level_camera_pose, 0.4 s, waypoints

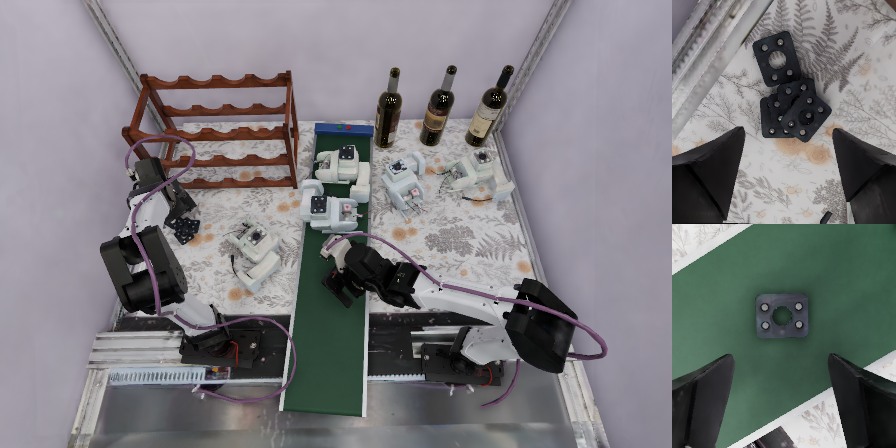R 17 897 331, -58 71 40, 57 -1 82, 79. L -461 896 521, -37 83 42, 75 1 66, 75. Camera 987, 0 88 48, 100 0 0
R504724333442571540557499582079 L385724380463583542575501566075

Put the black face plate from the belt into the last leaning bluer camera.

R501722334437566541555500584078 L385724380463583542575500566075
